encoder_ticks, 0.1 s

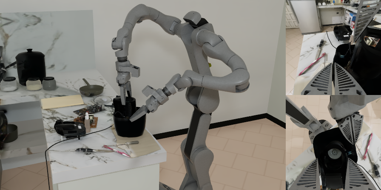R joints 49 6 -132 -73 52 -4 65, 460 84 225, -8 -1 -100, 63 77 -6, 86. L joints 100 65 -3 -144 -77 35 38, 461 189 144, 74 -21 -64, -28 -96 0, 4. Camera 960 1750 887, -32 -88 -34, -94 34 0
2606,2120,541,1215,2642,2006,2790,86,3184,2791,2016,410,1166,2445,2480,4

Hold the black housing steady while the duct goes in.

2596,2123,537,1217,2640,2007,2784,46,3184,2791,2016,410,1166,2445,2480,0
